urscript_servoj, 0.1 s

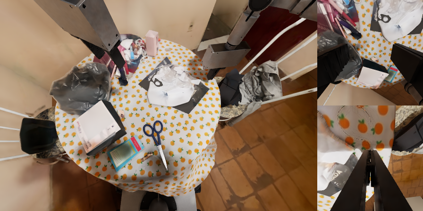R joints 54 50 -15 -65 100 87 42, 724 -259 41, 0 -1 -100, 13 -99 1, 1. L joints -73 61 -3 -89 -108 102 -58, 635 146 235, 15 -9 -99, -51 -86 0, 71. Base. Head 0 66. Camera 373 0 472, 41 0 -91, 0 -100 0
servoj([0.9387, 0.8763, -0.2609, -1.1403, 1.7511, 1.5174, 0.7357]) # right
rq_move(251) # right
servoj([-1.2716, 1.0645, -0.0536, -1.5611, -1.8874, 1.7841, -1.0164]) # left
rq_move(2) # left
set_base([0.000, 0.000, 0.0000])
set_head([-0.0001, 1.1506])

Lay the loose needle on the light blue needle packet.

servoj([0.9557, 0.8762, -0.2572, -1.1385, 1.7569, 1.5365, 0.7355]) # right
rq_move(255) # right
rq_move(0) # left
set_base([0.000, 0.000, -0.0001])
set_head([-0.0008, 1.1526])
